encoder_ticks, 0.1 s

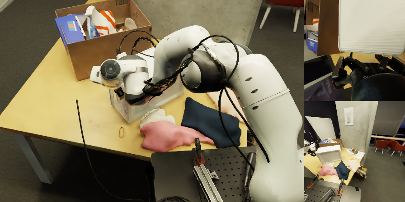R joints 25 59 16 -79 -78 152 -25, 657 483 223, 59 7 -81, -67 -51 -53, 88. Camera -291 347 1153, 67 -3 -74, -4 -100 0
2332,2716,2235,1146,1162,3775,1758,88

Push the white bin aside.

2324,2687,2233,1105,1155,3777,1763,88
